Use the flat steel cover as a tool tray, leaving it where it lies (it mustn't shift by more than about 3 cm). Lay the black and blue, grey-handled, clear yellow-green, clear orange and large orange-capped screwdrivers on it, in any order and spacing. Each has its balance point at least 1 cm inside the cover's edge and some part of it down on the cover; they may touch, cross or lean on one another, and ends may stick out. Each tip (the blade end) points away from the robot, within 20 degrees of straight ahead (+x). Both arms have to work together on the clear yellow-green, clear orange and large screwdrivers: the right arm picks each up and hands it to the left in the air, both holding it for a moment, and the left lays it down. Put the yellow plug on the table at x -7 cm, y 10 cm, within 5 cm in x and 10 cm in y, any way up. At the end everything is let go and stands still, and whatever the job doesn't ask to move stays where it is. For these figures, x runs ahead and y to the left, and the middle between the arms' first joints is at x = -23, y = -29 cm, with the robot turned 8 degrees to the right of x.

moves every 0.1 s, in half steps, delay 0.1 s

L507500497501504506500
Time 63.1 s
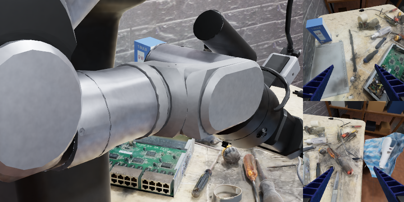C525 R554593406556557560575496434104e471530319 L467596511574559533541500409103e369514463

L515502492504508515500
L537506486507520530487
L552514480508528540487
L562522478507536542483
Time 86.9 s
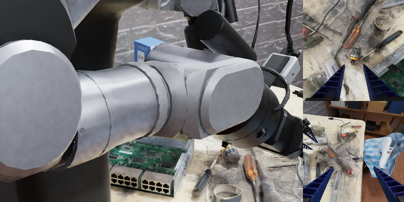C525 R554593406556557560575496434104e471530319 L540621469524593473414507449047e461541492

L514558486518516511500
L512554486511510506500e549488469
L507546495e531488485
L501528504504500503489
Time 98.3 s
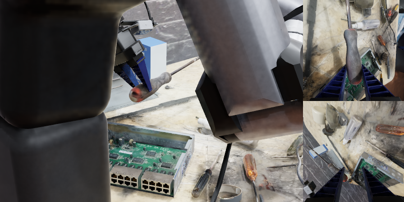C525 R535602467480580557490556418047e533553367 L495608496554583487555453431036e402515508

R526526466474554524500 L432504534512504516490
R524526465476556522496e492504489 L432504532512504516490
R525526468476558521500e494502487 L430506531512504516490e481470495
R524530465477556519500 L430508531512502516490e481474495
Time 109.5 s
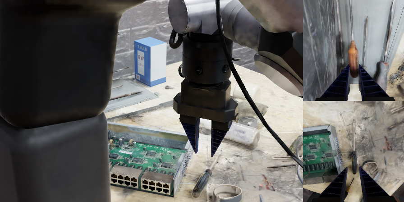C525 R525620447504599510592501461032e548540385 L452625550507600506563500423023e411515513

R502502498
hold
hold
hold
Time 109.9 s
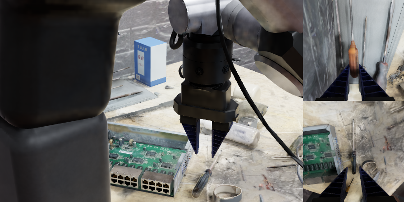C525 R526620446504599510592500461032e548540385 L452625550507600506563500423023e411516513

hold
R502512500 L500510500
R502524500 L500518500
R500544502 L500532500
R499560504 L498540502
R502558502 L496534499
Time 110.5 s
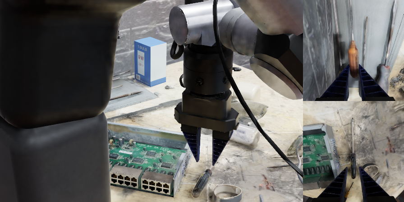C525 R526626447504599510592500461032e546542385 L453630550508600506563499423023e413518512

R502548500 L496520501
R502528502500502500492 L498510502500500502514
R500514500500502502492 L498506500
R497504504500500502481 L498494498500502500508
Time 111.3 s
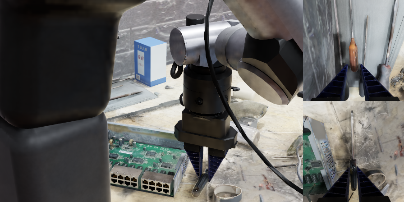C525 R526634446504600509592500460019e544543386 L452626550507600506563500423033e412517512

R501420506 L499466494
R500428510 L497486493
R499448508 L498496498
R499474504
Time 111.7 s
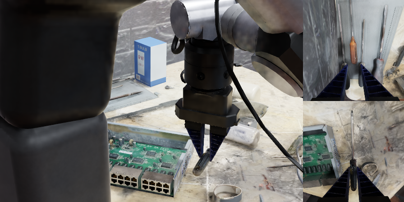C525 R527622446504600509592500460019e547540385 L452620550508600506563500422033e409511513

R501488506
R501496504
R501496504
R501496504
R501496504
hold
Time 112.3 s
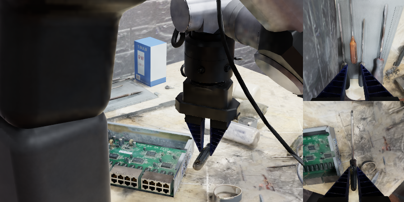C525 R527620447504599510592500460019e548540385 L452620550508600506563500422033e409510513

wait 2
R499492504504500503490 L508488489499498496500
R499486506507502505490 L518478477495498493500
R501474520516508511490 L544460450493498483500
R499466530521510518490 L567448426490498474500
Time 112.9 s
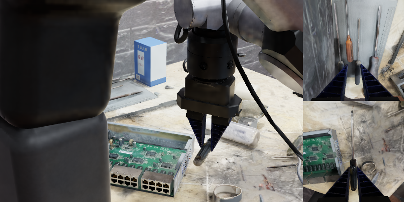C525 R527617449502599514591504459019e549539383 L455617546512599503564495424033e407508513

R501464543523510520490 L578450407486500471500
R502470551525510520490 L581456402484498471500
R501476555525512522490 L583462398484498471505
R502480553523512522490 L583464400486498471505
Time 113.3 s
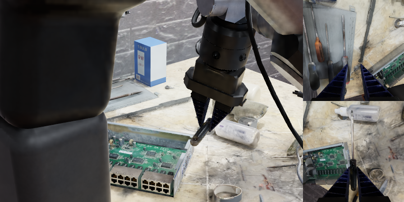C525 R527610458489594531586525455019e552539378 L470607527531595494563474427034e402502512

R504484553523512522490 L585466398485498469505
R504486553523512522490 L585468400484498471500e488530488
R501490555521512524490 L587474399484498471500e492548485
R497490556520510526490 L590474397482498471500
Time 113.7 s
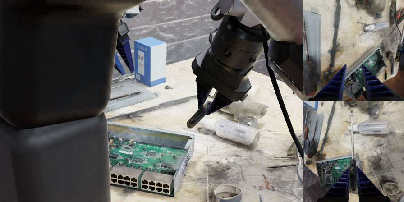C525 R527606470477585548577545455019e550540375 L488601507550585485558454432039e400505510

R495492556520510526490 L589480399482498471500
R495494556521510524490 L591486401482498471500
R491498545515508521490 L588504417486500475505
R490500535511506518490 L584518432489500482505
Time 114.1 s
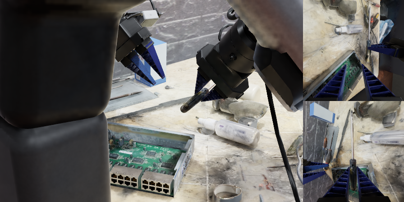C525 R525604481467572561565564460019e547543377 L506598487567571476547435440040e402519506

R495502519507504509490e481514507 L567532460495498491500
R499504506e486510500 L552538478
L532528491
L519516497
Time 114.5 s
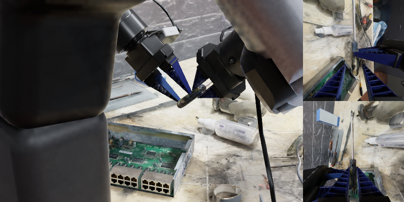C525 R524603485464567564560569461019e544545378 L519604478571566474544430443044e409532502

L508506501500500498460
L502502500500502498460
L500500502500500500470
L499502504502500500483
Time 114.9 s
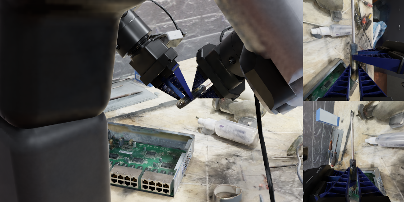C525 R524604485464567564560569461019e544545378 L521606478571565474543430443019e411534501

L499502504502500500483
L499502504502500500483
L499502504
hold
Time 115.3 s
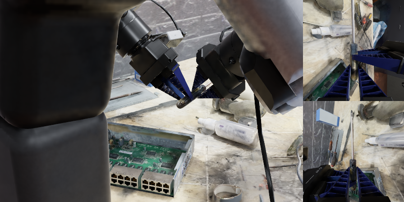C525 R524604485464567565560569461019e544545378 L521606478571565474543430443019e411534501

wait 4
R501498496500500500514
R503496494500500500508
R511480480500500500515 L492500511502500502490
R522466465500502498508 L490494511502500502490
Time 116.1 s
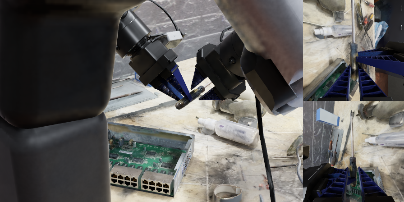C525 R524603484464567564560570461028e545545376 L520607479571566475544431442019e410533502

R532462442504506486505 L462498545508502511490
R536462427506508475500 L438500571515502519490
R534470416505512466500 L422502595521502524490
R532476414506512462500 L416502594520502526490
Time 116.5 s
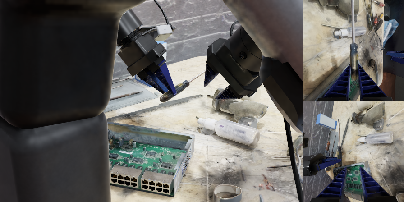C525 R532597471477570567566562458034e547543361 L510607491563575480551441437019e407526506

R526484411506512464500 L413508599520502528490
R531486410504514464500e453500399 L415510598520502526490
R529488409502514464500e442498406 L415514600520502528490
R529488409502514464500 L413516599518502527490
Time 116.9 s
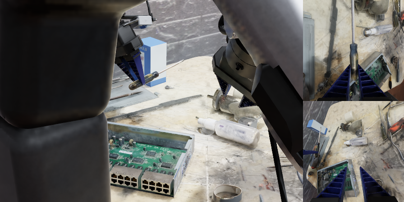C525 R540594453504571570577543452034e541542340 L491610512546588492559463429019e404514510

R529490409500514464500 L415524598518504527490e499490504
R531490410498514463500 L411532597518504529490e504504501
R531490410498514463500 L423548587516502527490
R529492409498516465500 L430562580516502527490
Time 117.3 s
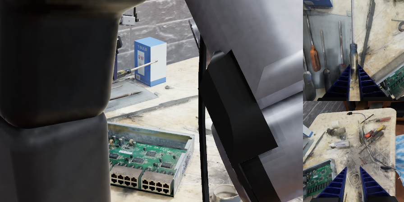C525 R548591434532566568580519444034e527539323 L472616533526596504563486423019e405512511

R526496413495516469500 L456574546511502520490
R526496417495514471500 L478574525506500513490
R517498444497510479500e426480472 L497558504
R507502469498506489500e449492488 L502538500
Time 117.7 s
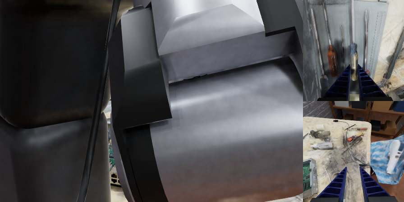C525 R554590417553558562576499435034e511533312 L463630542513599511563500423019e410520510

R504500488 L504520499500500498504
L505510495
L505504495500502498514
L505504495498502500508
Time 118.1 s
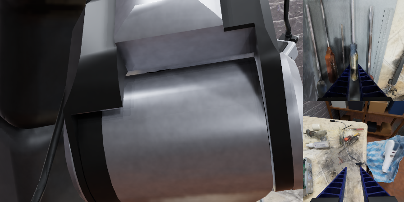C525 R555590415556557560575496434034e505532311 L463633543513598512563501423020e412523509

L505502495498500500506
L505500495
L505500493
L503502496
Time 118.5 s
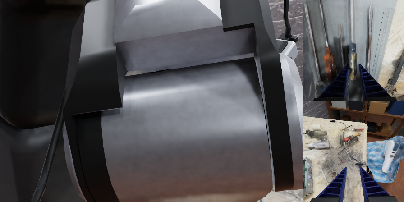C525 R555590415556557560575496434034e505532311 L464633542513598511563500423028e412523509

hold
hold
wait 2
L500484498
L498468498
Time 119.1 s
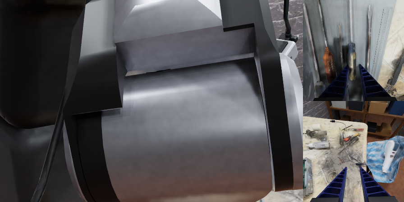C525 R555590415556557560575496434034e505532311 L464633542514598511563500423028e412522509

L493436493
L492412487502500498500
L492402476
L490402464503502496500
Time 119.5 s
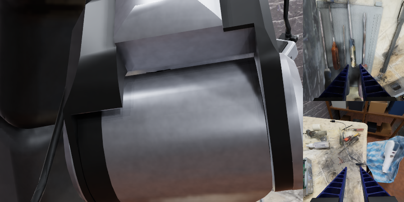C525 R555590415556557560575496434034e505532311 L463619540514598512564500423028e406513511

L491426470
L493452479500504498500
L496478489
L498492500
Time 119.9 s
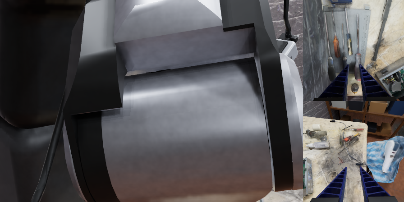C525 R555590415556557560575496434034e505532311 L461606535516598513563500422028e401500512

hold
hold
hold
hold
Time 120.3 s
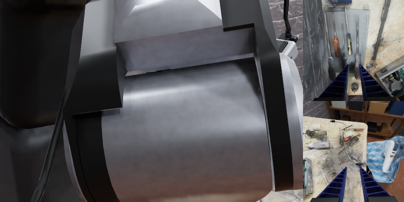C525 R555590415556557560575496434034e505532311 L461606535516598513563500422028e401499512

hold
hold
hold
hold
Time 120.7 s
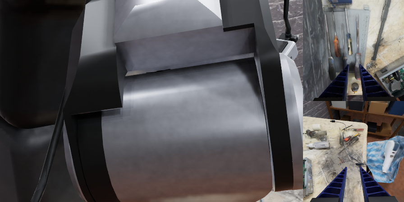C525 R555590415556557560575496434034e505532311 L461606535516598513563500422028e400499512

hold
hold
hold
hold
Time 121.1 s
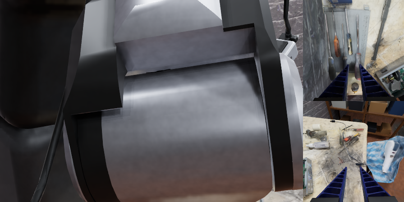C525 R555590415556557560575496434034e505532311 L461606535516598513563500422028e400499512

done
